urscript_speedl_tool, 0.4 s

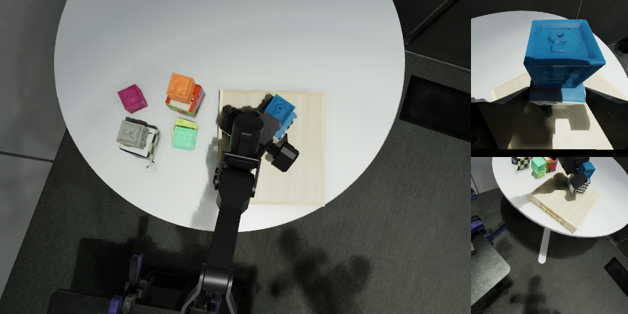R 82 820 162, 41 70 59, 82 -1 -57, 86. Camera 942, 0 99 11, 100 0 0

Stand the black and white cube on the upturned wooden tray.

speedl(in_tool([-0.059, -0.059, -0.171, 0.08, -0.09, -0.13]), a=5)
rq_move(0)
